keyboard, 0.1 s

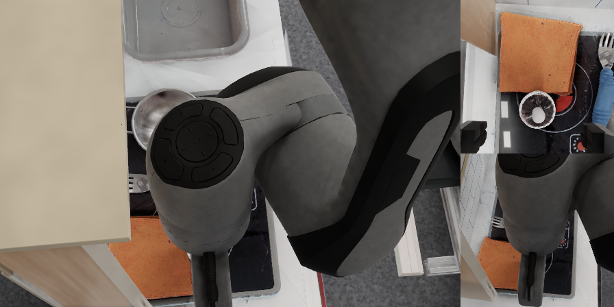R -24 734 185, 0 100 -1, -9 1 100, 78. Camera 806, 0 93 37, 100 0 0

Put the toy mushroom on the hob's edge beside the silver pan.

-
